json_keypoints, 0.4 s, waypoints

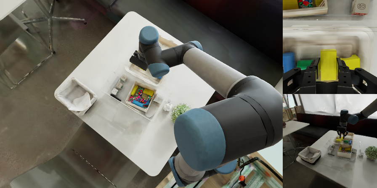R 560 -67 97, 5 1 -100, 94 33 5, 28. Camera 274 197 945, 19 -16 -97, -64 -77 0
{"arm": {"points": [554.8, -68.9, 216.8, 537.9, -75.0, 95.7, 582.8, -59.4, 98.1]}}

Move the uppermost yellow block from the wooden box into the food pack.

{"arm": {"points": [553.3, -69.5, 204.6, 550.2, -70.2, 84.2, 569.0, -63.7, 85.3]}}
